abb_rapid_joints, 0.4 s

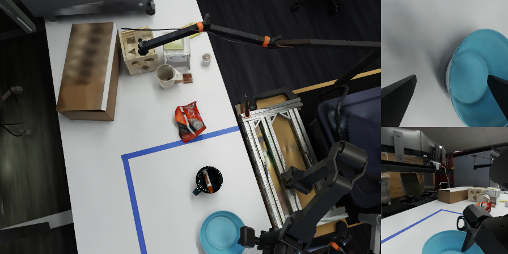R joints 46 76 34 -18 18 -21, 242 175 88, 55 14 -82, 75 -50 43, 85. Camera 403 -43 1078, -7 -25 -96, -96 27 0
MoveAbsJ [46.1,75.9,33.9,-17.7,17.8,-20.9], vmax, fine, tool0;
g_MoveTo 85.2;

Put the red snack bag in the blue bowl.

MoveAbsJ [31.4,61.3,30.8,-17.6,16.6,-9.8], vmax, fine, tool0;
g_MoveTo 86.0;
